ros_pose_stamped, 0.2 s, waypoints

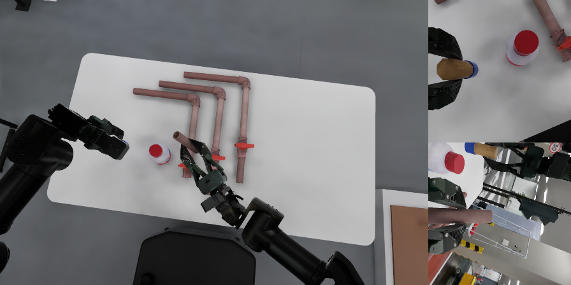R 509 61 178, 75 67 3, 62 -71 33, 25. L 489 304 121, 1 -5 -100, -91 42 -3, 32. Camera 358 -42 964, 20 3 -98, 14 -99 0
right_pose: {position: {x: 0.5093, y: 0.0613, z: 0.1785}, orientation: {x: -0.600, y: -0.355, z: -0.704, w: 0.138}}
right_gripper: {position: 0.0254}
left_pose: {position: {x: 0.4891, y: 0.3041, z: 0.1211}, orientation: {x: 0.538, y: -0.843, z: 0.025, w: 0.011}}
left_gripper: {position: 0.0318}

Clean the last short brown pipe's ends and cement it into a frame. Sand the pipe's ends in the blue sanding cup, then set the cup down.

right_pose: {position: {x: 0.5093, y: 0.0618, z: 0.1785}, orientation: {x: -0.600, y: -0.356, z: -0.703, w: 0.138}}
right_gripper: {position: 0.0000}
left_pose: {position: {x: 0.4902, y: 0.3058, z: 0.0909}, orientation: {x: 0.538, y: -0.842, z: 0.023, w: 0.010}}
left_gripper: {position: 0.0000}
